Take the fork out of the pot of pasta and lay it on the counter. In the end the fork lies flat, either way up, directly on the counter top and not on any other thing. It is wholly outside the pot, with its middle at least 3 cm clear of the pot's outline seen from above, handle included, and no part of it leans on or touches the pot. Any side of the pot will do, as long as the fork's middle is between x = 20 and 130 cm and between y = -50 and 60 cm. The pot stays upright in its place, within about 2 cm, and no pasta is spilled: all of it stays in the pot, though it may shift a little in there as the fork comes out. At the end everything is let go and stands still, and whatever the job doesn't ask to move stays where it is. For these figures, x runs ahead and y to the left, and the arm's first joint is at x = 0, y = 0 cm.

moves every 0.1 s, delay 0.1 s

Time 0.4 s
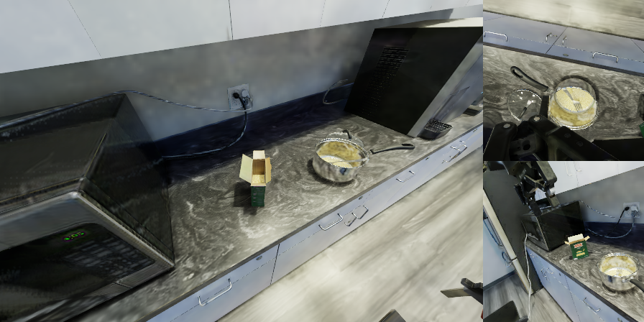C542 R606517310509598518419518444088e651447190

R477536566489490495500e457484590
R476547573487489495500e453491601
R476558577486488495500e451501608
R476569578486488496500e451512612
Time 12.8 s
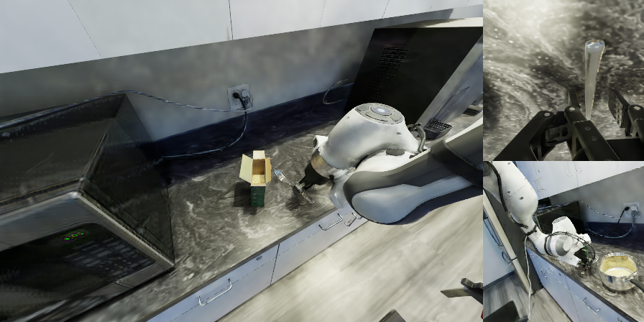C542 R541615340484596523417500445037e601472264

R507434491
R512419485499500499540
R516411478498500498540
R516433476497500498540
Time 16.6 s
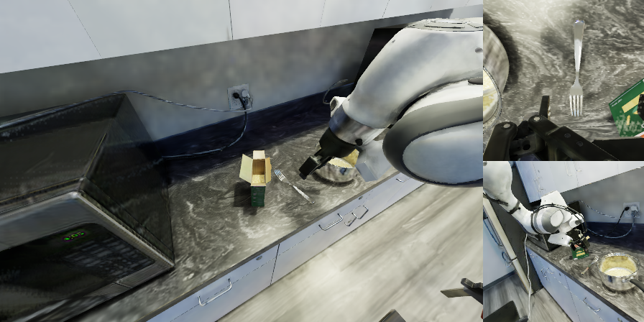C542 R544587337484596523417500444088e612456250

done
